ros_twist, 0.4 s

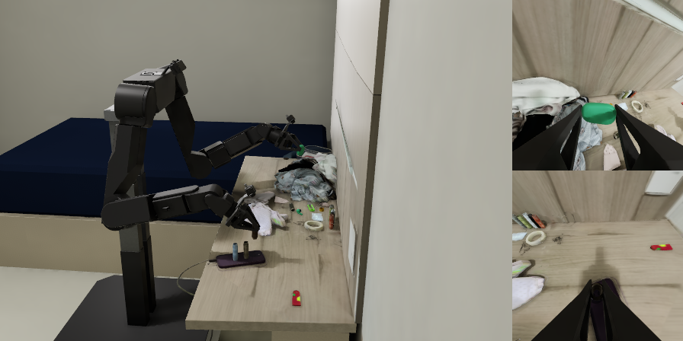R 412 -335 109, 80 1 -60, 0 -100 -2, 15. L 537 202 205, 87 -35 -33, -28 -93 26, 48. Camera 561 -1765 824, -10 93 -34, 99 10 0

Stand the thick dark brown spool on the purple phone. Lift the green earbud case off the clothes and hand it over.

right_twist: {linear: {x: -0.193, y: -0.098, z: -0.043}, angular: {x: 0.00, y: 0.02, z: -0.01}}
right_gripper: {position: 0.000}
left_twist: {linear: {x: -0.063, y: -0.199, z: 0.005}, angular: {x: -0.11, y: -0.85, z: -0.77}}
left_gripper: {position: 0.035}
